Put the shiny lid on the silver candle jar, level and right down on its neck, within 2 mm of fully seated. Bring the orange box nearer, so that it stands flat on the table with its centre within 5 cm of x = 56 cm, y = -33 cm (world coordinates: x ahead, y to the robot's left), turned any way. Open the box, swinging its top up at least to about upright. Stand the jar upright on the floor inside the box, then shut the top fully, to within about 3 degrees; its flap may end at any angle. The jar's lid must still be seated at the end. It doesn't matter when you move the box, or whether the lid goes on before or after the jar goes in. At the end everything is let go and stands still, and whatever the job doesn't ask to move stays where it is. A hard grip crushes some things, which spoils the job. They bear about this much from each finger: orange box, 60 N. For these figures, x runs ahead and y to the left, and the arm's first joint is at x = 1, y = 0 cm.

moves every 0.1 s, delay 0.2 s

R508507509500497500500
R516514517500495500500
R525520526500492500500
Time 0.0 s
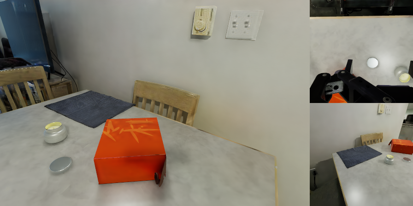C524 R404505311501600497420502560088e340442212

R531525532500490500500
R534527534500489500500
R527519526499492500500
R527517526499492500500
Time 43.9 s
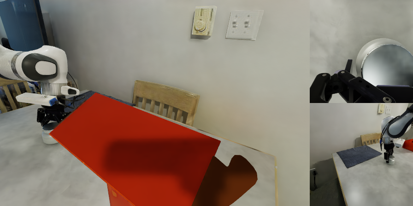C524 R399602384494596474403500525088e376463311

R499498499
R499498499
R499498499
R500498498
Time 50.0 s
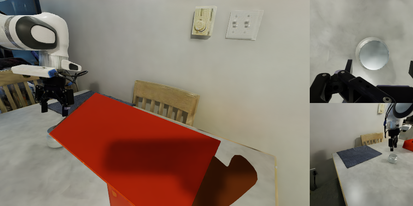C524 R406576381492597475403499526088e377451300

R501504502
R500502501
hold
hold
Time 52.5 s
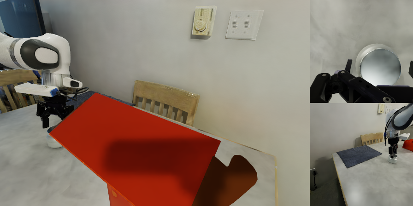C524 R406592377493596472403500526088e378457305

R502520505
R502519505
R502519506
R502519506
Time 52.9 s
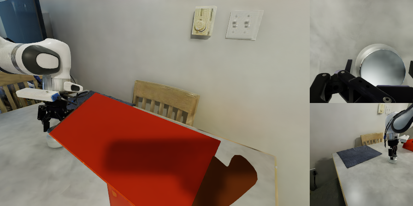C524 R406595377493596472403500526088e379458307

R502518506
R502515506
R502512507
R502510507
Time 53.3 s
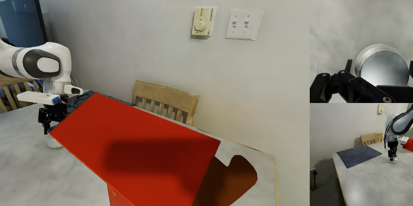C524 R406598377493596472403501525088e379460308

R502508507
R502508507
R502508507
R502508505
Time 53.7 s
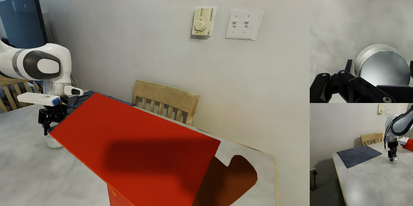C524 R406599377493596472403501525088e379460308

R501506504
R500504502
R499501502
R499499502
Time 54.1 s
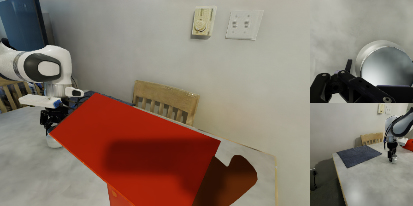C524 R406601378494596474403501526088e379461309

R500498501
hold
hold
hold
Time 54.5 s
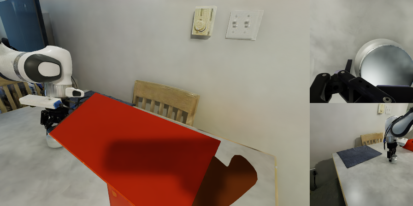C524 R406601379493596474403500526088e379461309

hold
R500499499499500500482
R500499499499500500482
R500499499499500500484
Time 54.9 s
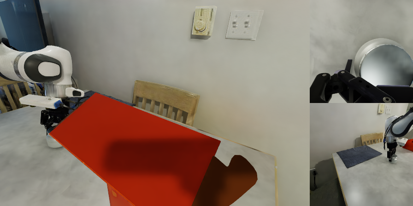C524 R406601379493596475403500526087e379461309

R500499498499500500490
R500499498499500500490
R500499498499500500490
hold
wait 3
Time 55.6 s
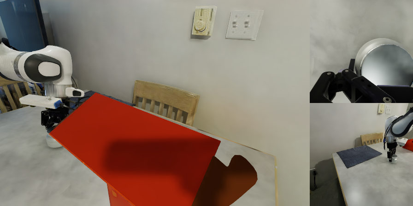C524 R406601379493596474403500526080e379461309

hold
hold
hold
hold
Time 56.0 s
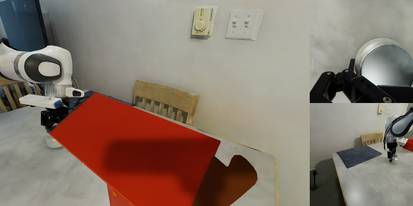C524 R406601378493596474403500526080e379461309

R501485501
R501470501
R512451496501501499490
R523434490501502499490
R534440482501503499490
R540452477501504500490
